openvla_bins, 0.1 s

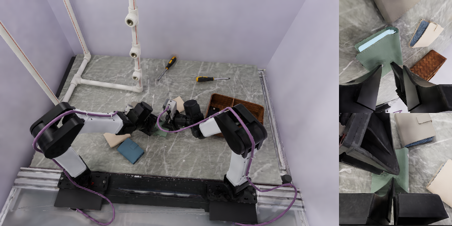R -28 56 986, -86 -3 50, 35 -76 55, 0. L -59 53 975, 31 -4 95, 42 -89 -17, 44. Camera 910, 2 -52 -85

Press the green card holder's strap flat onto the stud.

132 125 125 127 133 130 0 127 122 124 121 127 133 128
